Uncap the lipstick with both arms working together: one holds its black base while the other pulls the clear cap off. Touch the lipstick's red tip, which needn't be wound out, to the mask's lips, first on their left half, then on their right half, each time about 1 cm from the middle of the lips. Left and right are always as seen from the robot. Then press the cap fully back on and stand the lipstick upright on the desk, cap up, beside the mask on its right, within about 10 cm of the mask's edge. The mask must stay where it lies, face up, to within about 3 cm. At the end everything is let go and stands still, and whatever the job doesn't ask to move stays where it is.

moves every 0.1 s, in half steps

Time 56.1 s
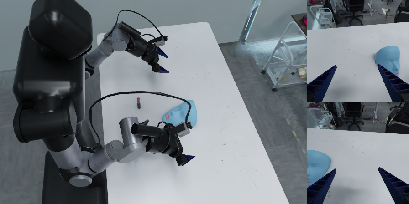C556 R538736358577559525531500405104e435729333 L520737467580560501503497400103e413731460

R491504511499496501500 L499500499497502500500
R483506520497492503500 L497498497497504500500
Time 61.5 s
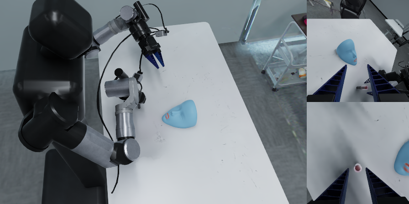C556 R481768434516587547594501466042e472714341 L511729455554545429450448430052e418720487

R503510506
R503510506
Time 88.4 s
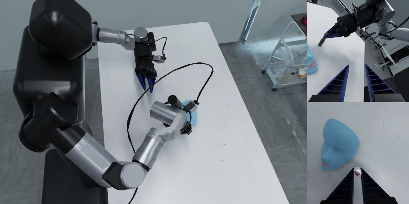C556 R537764394534586538570503428017e479700317 L496736424518516403433429476041e421712496

R506516497494500497490
R504512499496500498490
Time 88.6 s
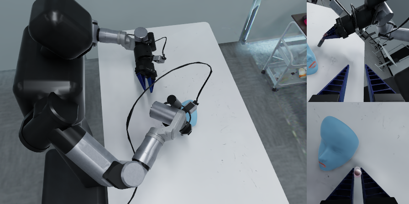C556 R538765394535586536570501429017e479700317 L496736424518516403433429476041e421712496

R504510499
R501510499
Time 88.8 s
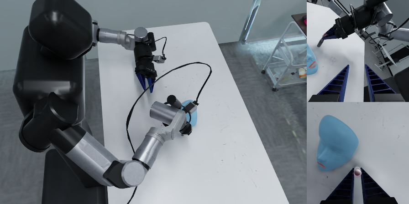C556 R538766394535586536570501429017e479701318 L496736424518516403433429476041e421712496

R501512499
R500514497
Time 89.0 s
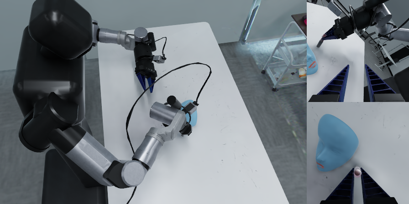C556 R538767394536586536570501429017e479701318 L496736424518516403433429476041e421713496

R500508497 Le500508492
R500504497 Le500508492
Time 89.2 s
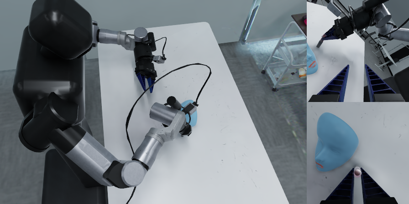C556 R538768394535586536570501429017e479701318 L495736424518516403433429476041e421713495

hold
hold
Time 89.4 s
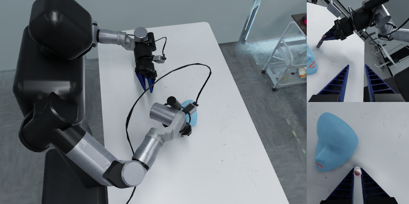C556 R538768394535586536570501429017e478701318 L496735424518516403433429476041e421713495

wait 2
R501502499
R500506500
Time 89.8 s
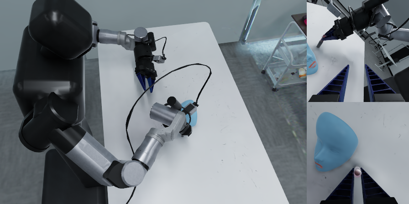C556 R538768394536586535570501429017e478701318 L496736424518516403433429476041e421713495

R500508500
R500508500
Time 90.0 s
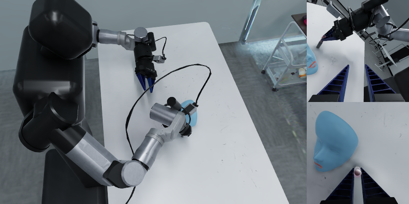C556 R538769394535586536570501429017e478702318 L496736424518516403433429476041e421713495

R501506499
R500506500
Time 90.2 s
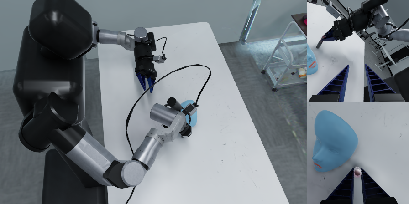C556 R538770394536586536570501429017e478702318 L496736424518516403433429476041e421713495

R500508500
R500500500
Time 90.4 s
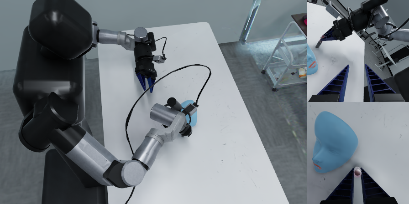C556 R539770394536586536570501429017e478702319 L496736424518516403433429476041e421713495

R500500500
hold
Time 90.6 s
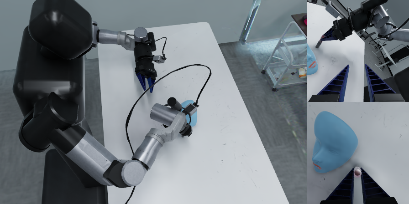C556 R539770394536586536570500429017e478702319 L496736424518516403433429476041e421713495

hold
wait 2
R499500499500500500516
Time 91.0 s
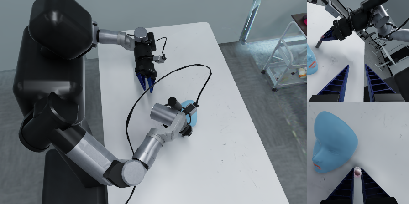C556 R539770394536586536570501428018e478702319 L496736424518516403433429476041e421713495

R500500500501500499516
R500500500500500500513
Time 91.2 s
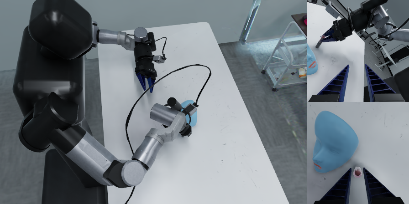C556 R538770394536586536570501429031e478702319 L496736424518516403433429476041e421713495

hold
hold
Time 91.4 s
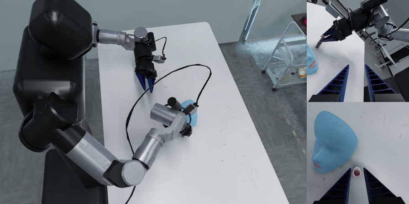C556 R539770394536586535570500429032e478702319 L496736424518516403433429476041e421713495

hold
hold
R493488495501500499508
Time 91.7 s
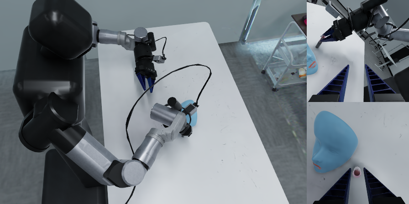C556 R538769394536586536570501429033e478702318 L496736424518516403433429476041e421713495

R488474490501500499508
R480444475500500500510
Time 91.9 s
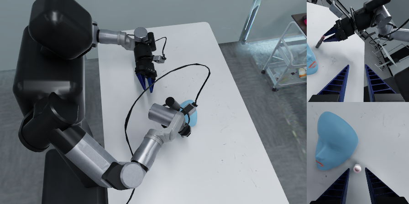C556 R536766392536586536570501428040e478701315 L496736424518516403433429476041e421713495

R469418469500500500506
R476424473
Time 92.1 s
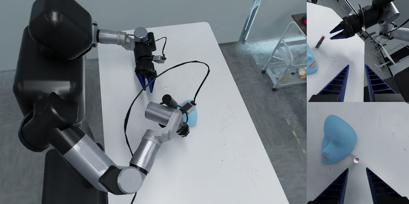C556 R533758389536586536570501428044e478698311 L496736424518516403433429476041e421713495

R480444481
R489472488
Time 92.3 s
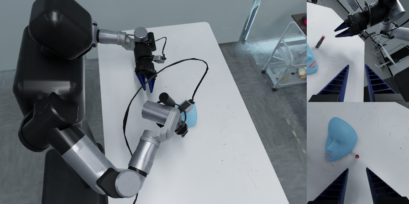C556 R531753387536586536570501429044e477696309 L496736424518516403433429476041e421713495

R497490497
hold
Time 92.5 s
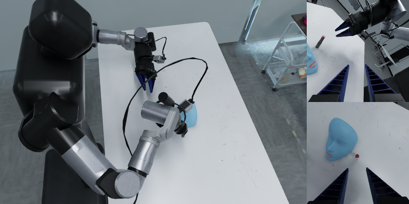C556 R531753387536586536570500429044e477695308 L496736424518516403433429476041e421713495

hold
hold
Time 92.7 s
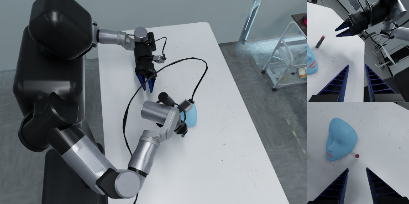C556 R531753387536586536570500429044e477695308 L496736424518516403433429476041e421713495

hold
hold
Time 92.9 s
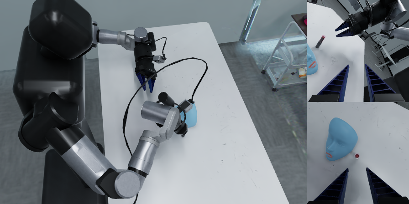C556 R531753387536586536570500429044e477695308 L496736424518516403433429476041e421713495

hold
hold
